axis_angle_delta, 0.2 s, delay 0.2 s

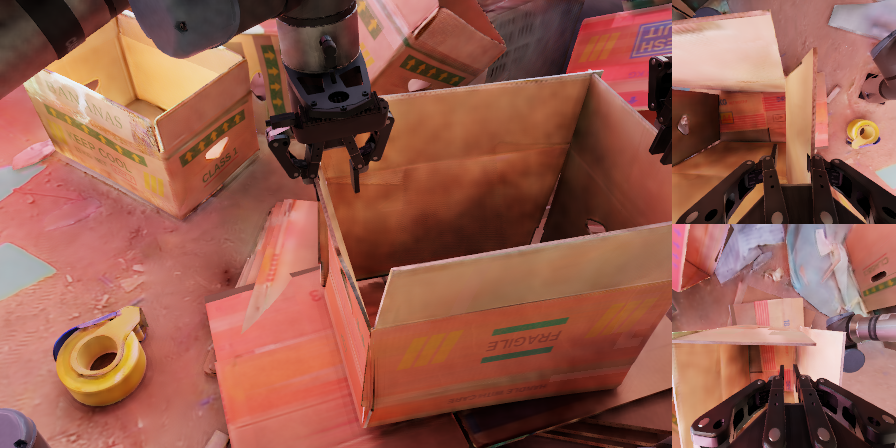R 284 -387 484, 4 1 -100, -95 -31 -4, 17. L 248 -14 437, 2 -9 -100, -28 96 -9, 42. Camera -263 -51 867, 72 5 -69, 7 -100 0

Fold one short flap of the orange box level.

right position: 2.5 -2.0 0.0; rotation: -0.06 1.00 0.00 0.5; gripper: 0.9
left position: 0.2 -0.5 0.2; rotation: -1.00 -0.05 -0.02 0.8; gripper: 4.2
